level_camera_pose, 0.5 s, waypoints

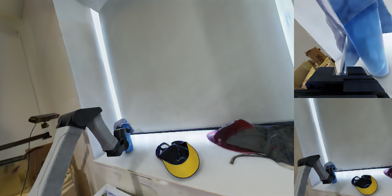R -320 265 696, -58 8 81, 71 55 45, 5. Camera 354, 1 -2 100, 96 26 0
R420566424442508581571555545005

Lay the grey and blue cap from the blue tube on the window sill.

R419541431442508581571553545000
